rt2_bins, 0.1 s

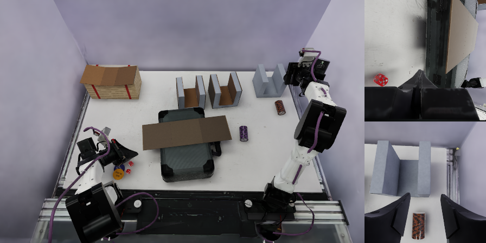R 543 -477 168, 88 1 -47, 1 -100 0, 53. L 198 246 77, 65 -60 -48, 9 -57 82, 0. Camera -203 21 949, 54 2 -84, 0 -100 -2

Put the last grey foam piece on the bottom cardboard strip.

0 140 127 132 127 132 129 94 128 128 128 128 128 128 255
